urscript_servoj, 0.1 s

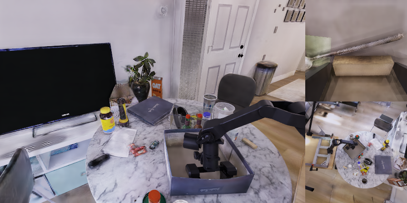R joints 22 125 81 -57 -17 58, 304 176 23, -27 20 -94, -62 -78 1, 85. Camera 181 588 599, 66 -59 -46, -67 -74 -1
servoj([0.3781, 2.1893, 1.4194, -0.9879, -0.2968, 1.0202])
rq_move(3)

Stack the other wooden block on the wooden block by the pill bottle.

servoj([0.3798, 2.1934, 1.4057, -0.9683, -0.3002, 1.0260])
rq_move(0)
